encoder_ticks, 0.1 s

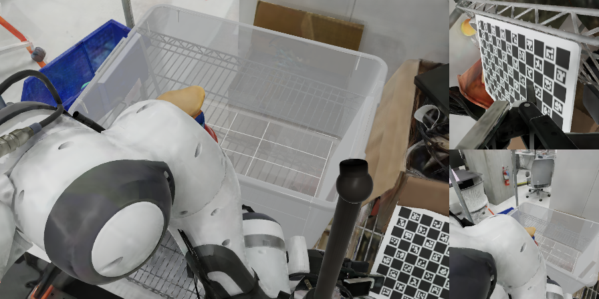R joints -8 54 -17 -109 -134 129 137, 584 -395 54, 49 -83 -29, 56 55 -62, 52. Camera 158 -296 907, 53 27 -80, 45 -89 0
1962,2661,1858,812,523,3517,3602,52

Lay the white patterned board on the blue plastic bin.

1928,2716,1860,906,512,3549,3588,52
